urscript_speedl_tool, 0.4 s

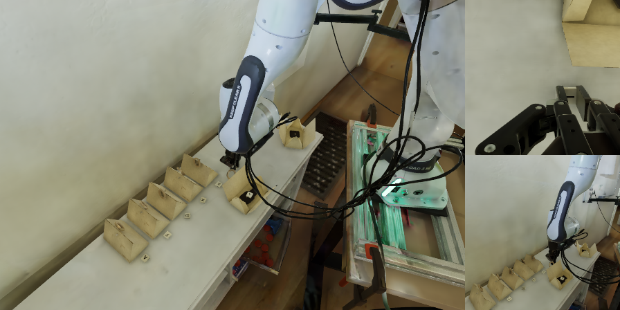R 8 731 599, 0 100 -1, -62 -1 -79, 17. Camera 764, 0 75 66, 100 0 0

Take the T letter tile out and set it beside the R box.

speedl(in_tool([-0.003, 0.006, 0.022, 0.00, 0.00, 0.00]), a=5)
rq_move(254)
